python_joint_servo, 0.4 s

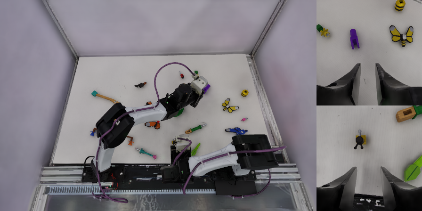R joints 95 93 45 -42 56 93, 96 -54 48, 82 8 -56, 8 -100 -3, 39. L joints -55 116 79 19 -4 -1, 352 -167 153, 61 -73 -31, -77 -64 0, 22. Camera -150 17 968, 48 2 -88, -1 -100 -3
right.servo_j([1.664, 1.628, 0.784, -0.740, 0.984, 1.614])
right.gripper.move(0.039)
left.servo_j([-0.958, 2.032, 1.383, 0.339, -0.078, -0.012])
left.gripper.move(0.022)

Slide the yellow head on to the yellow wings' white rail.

right.servo_j([1.631, 1.676, 0.783, -0.605, 1.051, 1.503])
right.gripper.move(0.040)
left.gripper.move(0.021)
